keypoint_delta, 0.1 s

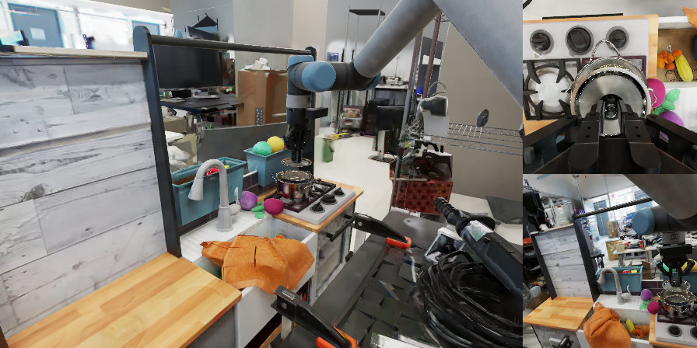R 116 267 925, 0 100 0, -64 0 -76, 16. Camera 550, 0 34 94, 100 0 0

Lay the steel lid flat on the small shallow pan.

R500505499490500488510500512
